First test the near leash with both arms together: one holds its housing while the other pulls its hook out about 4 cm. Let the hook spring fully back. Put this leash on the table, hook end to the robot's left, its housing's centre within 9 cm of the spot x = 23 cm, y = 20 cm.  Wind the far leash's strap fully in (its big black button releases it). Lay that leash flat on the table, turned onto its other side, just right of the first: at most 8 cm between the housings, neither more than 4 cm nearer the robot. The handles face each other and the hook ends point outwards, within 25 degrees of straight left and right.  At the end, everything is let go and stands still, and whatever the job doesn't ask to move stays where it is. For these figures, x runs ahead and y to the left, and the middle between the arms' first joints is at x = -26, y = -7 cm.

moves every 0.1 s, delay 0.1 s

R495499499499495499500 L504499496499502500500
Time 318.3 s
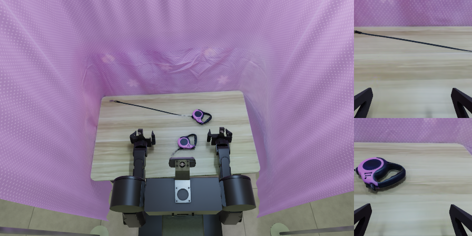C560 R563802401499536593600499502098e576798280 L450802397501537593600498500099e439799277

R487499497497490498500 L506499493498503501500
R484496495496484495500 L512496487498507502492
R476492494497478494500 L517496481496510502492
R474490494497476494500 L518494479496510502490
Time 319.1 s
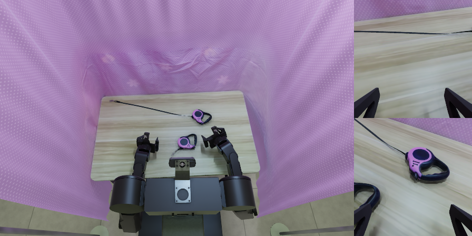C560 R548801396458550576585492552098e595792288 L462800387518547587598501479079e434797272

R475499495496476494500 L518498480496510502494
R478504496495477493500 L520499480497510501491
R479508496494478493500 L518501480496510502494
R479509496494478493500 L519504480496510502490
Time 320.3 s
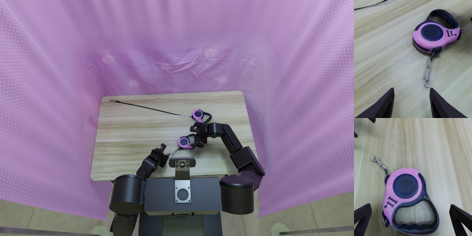C560 R520803386431572503500496600098e603774330 L486807365546563563581501441043e427794268

R490506499497493498500 L506502492498504501500
R495505499497497499500 L501501496
R496504501 L501499498
R496502500
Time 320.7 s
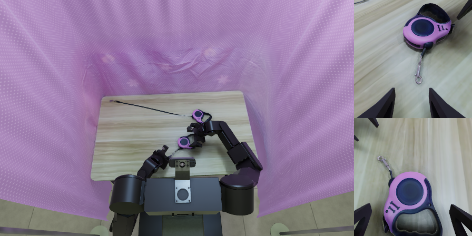C560 R517804386433574496492499600098e601772335 L488808363547565560578501438042e426794268

R496502499
R496502499
R496502499
R497501500
hold
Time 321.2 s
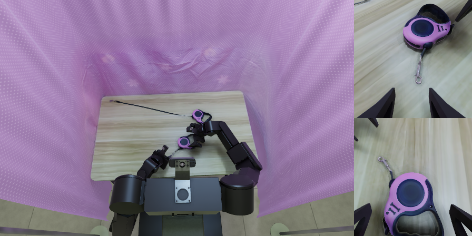C560 R517805385433574495492500600098e600773335 L488808363547565560578501438042e426794268

hold
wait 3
R498506499 L505505502
R496512499500499500500 L510510504
R493522498 L517518509500501500500
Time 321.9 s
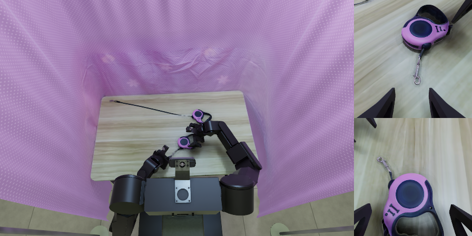C560 R516805385433574494491499600098e599773336 L488808362548564560578501437042e427794268

R491528497 L523525515499502499500
R488527495 L522524520
R488522496 L517521523
R492513499 L512515518
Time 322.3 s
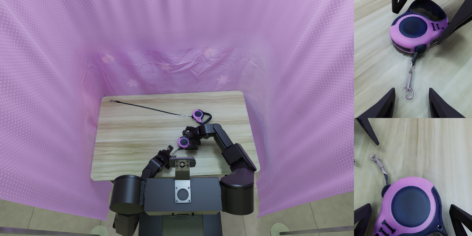C560 R511815385434574494490499599098e594777335 L495816366550564558576500435042e430796272

R495509498 L509511513
R500508498 L506505511
R500507498e502499500 L505503510
R501505499e503498501 L504501509
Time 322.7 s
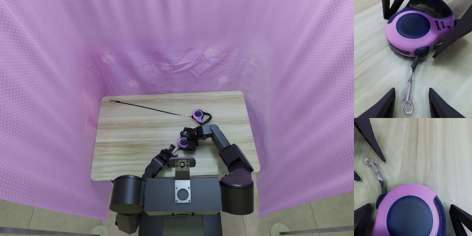C560 R508817385432573494490500600098e591778335 L497819368550565558576500435042e432797274

R505505498 L503501508
R505503500 L503501508
R506503500 L503501508
R506503500 L503501508
R505503500 L503500508
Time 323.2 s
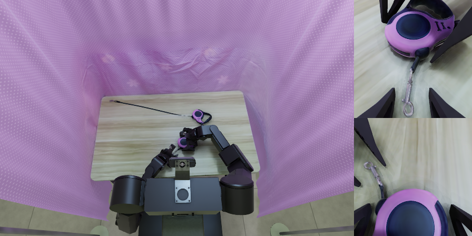C560 R507818384432573494491500600098e591778335 L498819369550564558576500435042e432797275

R505502500 L502501505
R503501500 L501501502
hold
hold
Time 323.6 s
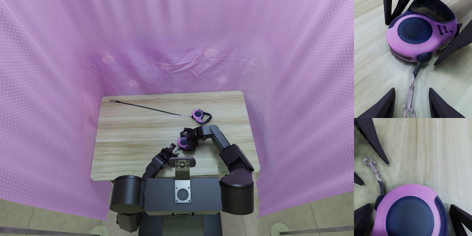C560 R508818384433574494491500600098e591778335 L498820370550564558576500435042e433797276

hold
R500500500500499500460 L500500501500500500460
R500500500500499500460 L500500501500500500460
R500501500500500499460 L499501501500499501475
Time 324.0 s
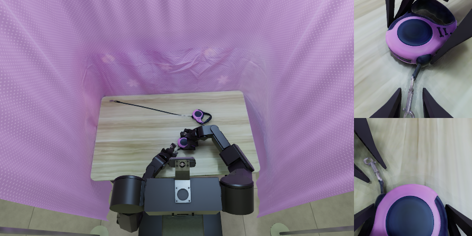C560 R508818384432573494490500600085e591778335 L499819370550564559576500435016e434798276

R501501500500500499460 L499501500500499501494
R500500499500499500460 L498501499499500500495
L498501499499500500495
L497501499
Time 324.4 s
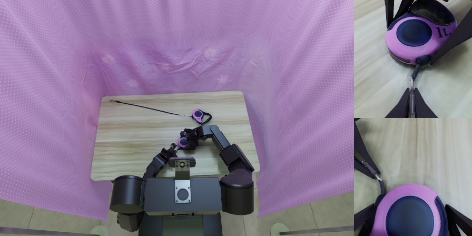C560 R508818384432573494491500600085e591778335 L499819371550564559576500435006e434798276

L494500497
L491500495
L484499491
L477499487
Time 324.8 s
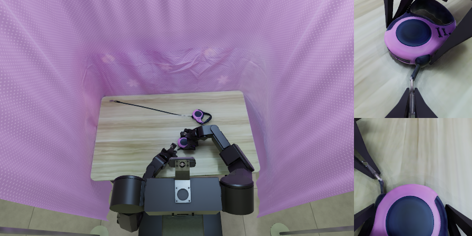C560 R508818384432573493490500599085e591778335 L499819370550564558576499435006e433797276

L475499486
L478499489
L484498492
L486499493
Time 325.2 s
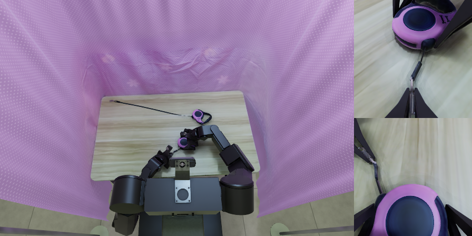C560 R508818384432573493490500599085e591778335 L493819367550564558576499435006e428796272

L490499495
L492499496
L493499497
L493499497
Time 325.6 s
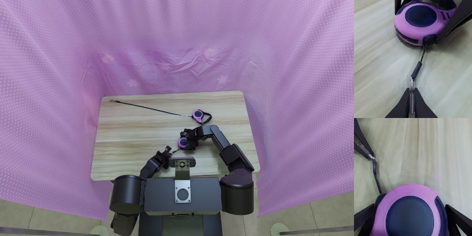C560 R508818384432573493490500599085e591778335 L491819366550564558576499435006e427795271

L495499498
L497499499
hold
hold
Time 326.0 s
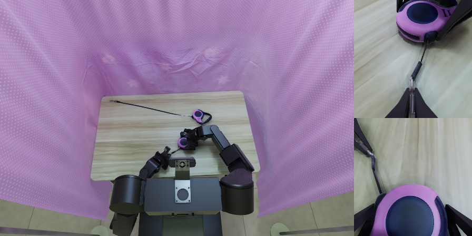C560 R508818384432573493490500599085e591778335 L490819365550565558576500435006e426795270

hold
hold
Re508490507
Re516480514
R502501499e519474518 L502500499
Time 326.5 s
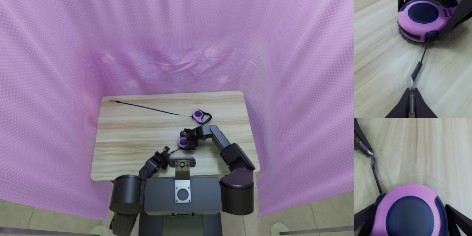C560 R508818384432573493490500600085e593776337 L489819365549565558576500436006e426794270

R502501498e514480513 L503500499
R500501497 L503500499
R498499498 L503499499
R498500498 L502500500
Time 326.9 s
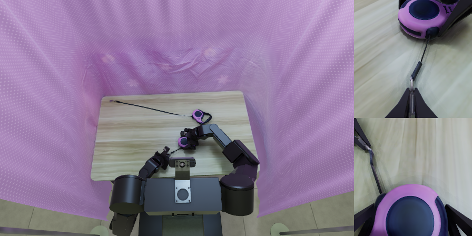C560 R509818385433574494490499599085e596771341 L489819365549565558576500435006e426794270

hold
R499500498
hold
hold
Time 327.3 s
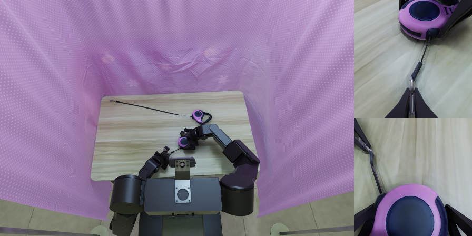C560 R508818385433574494490500600085e597770341 L489819365549565558577500436006e426794270

L501499500500500500525
L500499500500500500525
L500499500501500500519
L500499499
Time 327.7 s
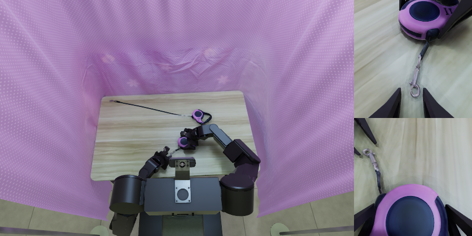C560 R508818385433574494490500600085e597769342 L489819365549565559577500436028e426794270

L499491499501497499500
L497483499503494499500
L487469503507490497500
L475460508509485496500
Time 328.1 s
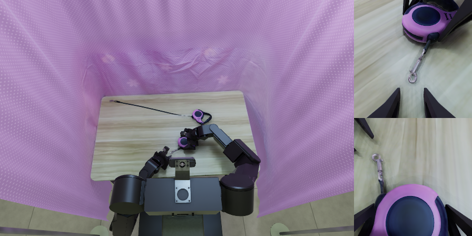C560 R508818385433574494490500600085e597769342 L488815365547563562580501440029e427794268

R493492502498500503490 L458459512510483497500
R487483504496500506490 L451462512510484497500
R476468511495501511490 L446465513509485497500
R468455518494502515490 L444467512508485498500
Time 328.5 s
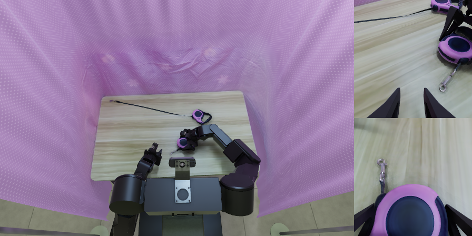C560 R506815383429569489489505599085e596769343 L472801370534552578591502459029e427793261

R448463524497506514490 L442467513509485499500
R436479527499510511490 L444466512509485499500
R429489524498512510490 L443467512508484499500
R429491525498513509490 L444465513509485499500
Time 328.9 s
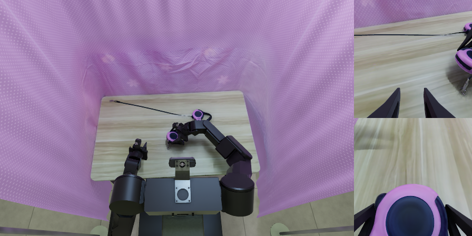C560 R487805390419558493498509600085e585770347 L450789375517542589598501480029e424791259

R431494524498514508490 L452468513509487499500
R431495523497514508490 L460470513508489500500
R431495522497513509490 L474477510506493500500
R431495523497514508490 L481481508505496500500
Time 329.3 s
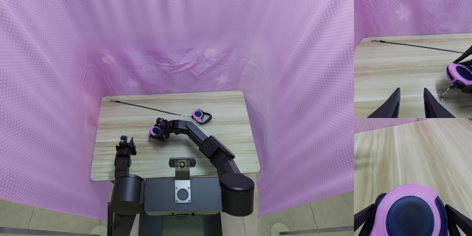C560 R461804399413549508516512598085e564774350 L433780378502535594600500497029e422791260

R438499522497514504490 L489487506504498500500
R443499523498512500490 L493490505503498501500
R475505517500507489490e469480514 L497493504
R503514509501502479490 L498493504
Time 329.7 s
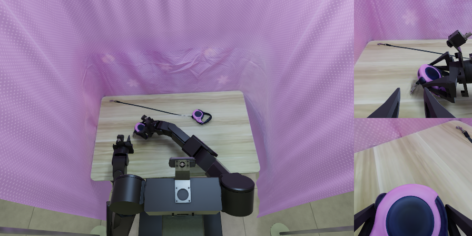C560 R439807406416549523534515593085e544773352 L430778379500533594600499500029e422791261

R520518505502500478490 L498493503
R520514506503501481490 L498493503
R509504505503499489490 L498495502
R501499504503498494490e498489509 L498497501
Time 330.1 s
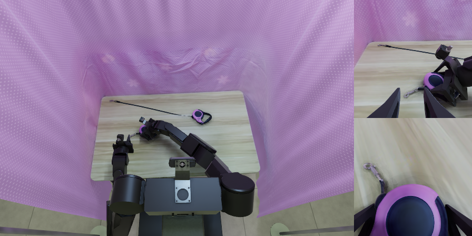C560 R446818407435572523538504592085e542769354 L430777379500532595600499500029e422791262

R502501505502500495490e499489509 L499498501
R503501505502500496490 L499498501
R503500506
R503499506
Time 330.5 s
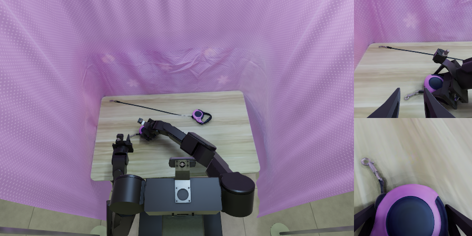C560 R446818406439575524536499593085e542767357 L429776379500531595600500501029e422791262

R503499505
R503499505
R503499505
R503499506
R502499505
R502499504
R501499503
R501499502
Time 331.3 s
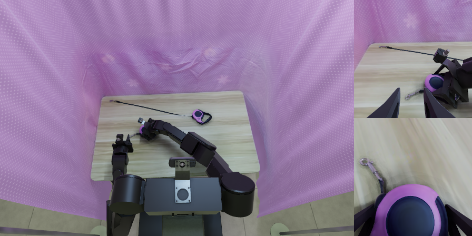C560 R447818407439576524536499593085e542766357 L429776379500531595600500501029e422791262

hold
hold
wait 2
R500500500500500500516
R500500500500500500516
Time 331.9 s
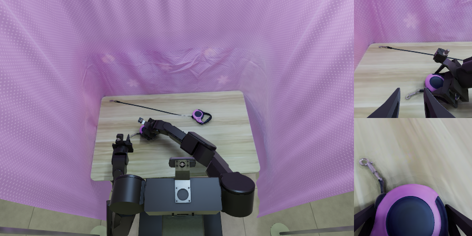C560 R447818407440576525536499593085e542766357 L429776379500531595600500501029e422791262

R500499500500500500515
R501499499
R502488499
R503478497e513497505
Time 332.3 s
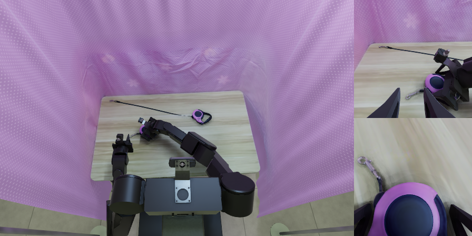C560 R448819408441577525537499593098e543766357 L429776379500531595600500501029e422791262

R505458496501502504500e522499504
R508444495503502503500
R515454496503510506495
R522468501504518507495
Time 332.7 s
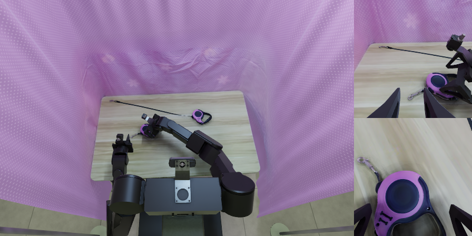C560 R456807410446578530546498589098e551767357 L429776379500531595600500501029e422791262

R528490497502520505491
R529500496501521505495
R527497500502521505492
R526495501502521505494
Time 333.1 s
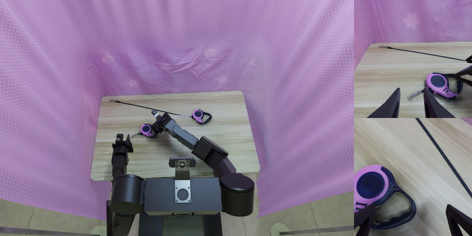C560 R471804414457575551573496568088e558774351 L429776379500531595600500501029e422791262

R528496502501522505492
R529499501501522505495e504512486
R531500502501522504491e503510488
R533500502501521502494
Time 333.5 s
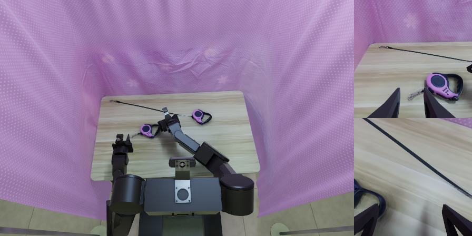C560 R486804419476572565593497538078e560779345 L429776379500531595600500501029e422791262

R531502500499522504491
R532502500499523504494
R533501500498522504490
R532502499497522505493
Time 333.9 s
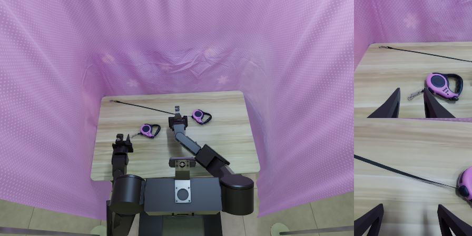C560 R504804422500571570600498503066e561782342 L429776379500531595600500501029e422791262

R534503499497523505490
R535507498495523504493
R538508497494523503490e502496505
R540505498494522503493e505494507
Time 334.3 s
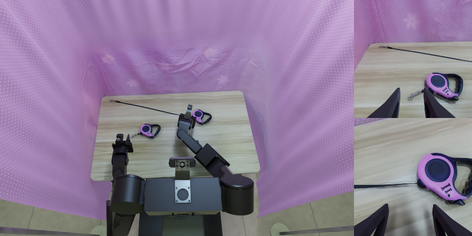C560 R521805422520575563595502468054e561782342 L429776379500531595600500501029e422791262

R544499503496522502489
R550501503496524503493
R544504501495520501492
R535504500495516501495
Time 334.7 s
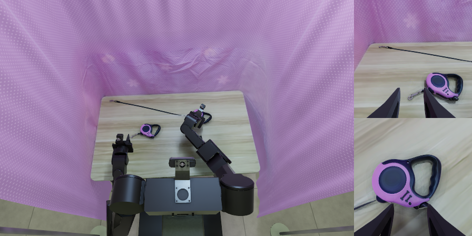C560 R539806421535580549579502439041e563779345 L429776379500531595600500501029e422791262

R523502501497511501495e492505495
R516501501498508501500e487510490
R499509494497505506500
R489511492497500503500
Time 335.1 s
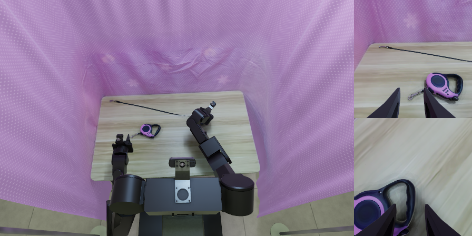C560 R551803424543580541568501427036e564779346 L429776379500531595600500501029e422791262

R491508494
R492506496
R492505496
R491506496
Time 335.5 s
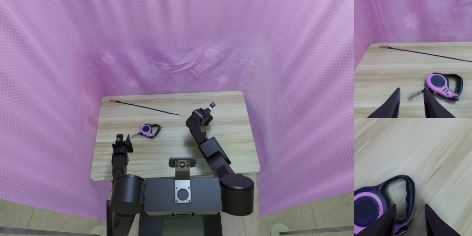C560 R551805423543581540568500427036e563779345 L429776379500531595600500501029e422791262

R493505497
R496503498
hold
hold
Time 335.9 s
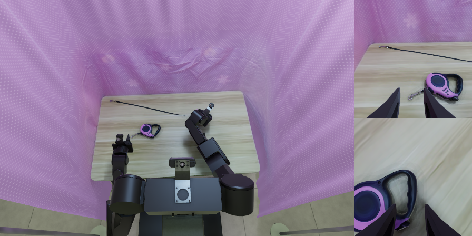C560 R549806422542582540569500427036e562780344 L429776379500531595600500501029e422791262

hold
R502506502
R505512505
R509521507499499500500
R512527509e493506493
R512524506e493505494
